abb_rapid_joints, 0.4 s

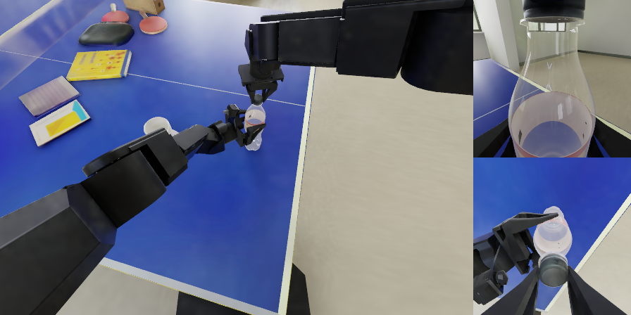R joints -79 6 105 -59 -107 -41 63, 659 -31 242, 0 0 -100, 18 -98 0, 30. L joints 43 -3 -60 21 21 -33 43, 668 -38 141, 50 -87 0, -87 -50 0, 60. Torso joints 0. Base. Camera 219 23 668, 50 1 -86, 1 -100 -1
T_ROB_R: MoveAbsJ [-79.3,6.4,105.2,-59.4,-107.1,-41.0,63.5], vmax, fine, tool0;
T_ROB_R: g_MoveTo 29.7;
T_ROB_L: MoveAbsJ [43.1,-2.7,-59.9,21.2,21.1,-32.8,42.7], vmax, fine, tool0;
T_ROB_L: g_MoveTo 60.1;
Set_torso [0.0];
Set_base [0.0,0.0,0.0];

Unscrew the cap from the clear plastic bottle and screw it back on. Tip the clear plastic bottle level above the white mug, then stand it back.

T_ROB_R: MoveAbsJ [-81.1,7.9,110.3,-58.2,-99.3,-13.2,66.2], vmax, fine, tool0;
T_ROB_R: g_MoveTo 0.0;
T_ROB_L: MoveAbsJ [43.4,-2.2,-60.0,20.0,21.1,-33.1,43.5], vmax, fine, tool0;
T_ROB_L: g_MoveTo 18.9;
Set_base [-0.3,-0.1,0.0];
